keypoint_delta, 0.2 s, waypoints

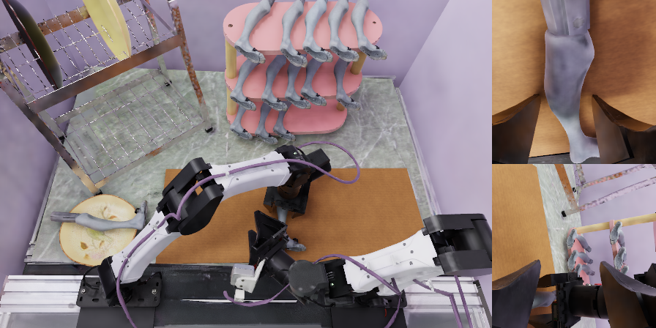R 39 781 301, -72 11 68, 16 -94 32, 67. L 128 924 406, 5 98 17, 97 -1 -26, 59. Camera 944, 2 86 52, 100 -3 0

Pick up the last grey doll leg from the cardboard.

R500500500501496501499504498 L500500500504500499496500501
